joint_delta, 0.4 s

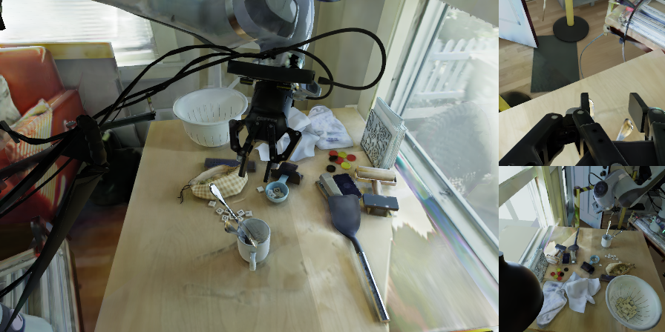R joints 23 28 -18 -87 -20 74 -33, 513 -38 326, -56 -49 -67, -66 76 0, 44. Camera 322 -356 694, 36 64 -68, 86 -51 -2

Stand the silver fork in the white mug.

R496510502512506499499501
